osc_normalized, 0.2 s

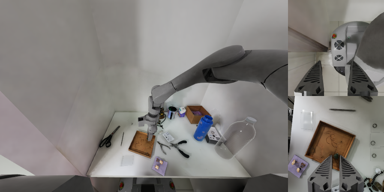R 285 -14 26, -1 8 -100, 100 9 0, 28. L -53 224 -292, 18 0 -98, 0 -100 0, 119. Base. Camera -114 23 631, 87 0 -50, 0 -100 0

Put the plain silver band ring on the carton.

[-0.006, -0.001, 0.051, 0.002, -0.002, 0.002, 0.52, 0.000, 0.000, 0.000, 0.000, 0.000, 0.000, -0.99, 0.000, 0.000, 0.000]
